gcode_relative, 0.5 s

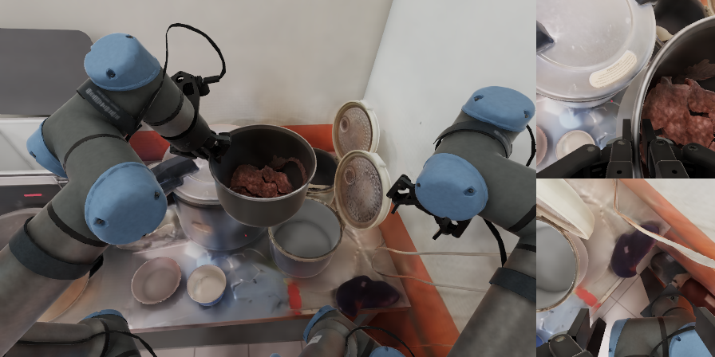R 241 -352 489, 7 -6 -100, -73 -69 -1, 88. L 383 82 569, 38 -24 -89, -11 -97 22, 11. Camera -81 -9 999, 68 -5 -73, -5 -100 1

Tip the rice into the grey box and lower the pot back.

T1 G91 G1 X0.0 Y0.0 Z0.0 A0.0 B0.0 C0.0 S87.3
T2 G91 G1 X63.0 Y32.5 Z21.2 A4.2 B-4.1 C-0.8 S0.5
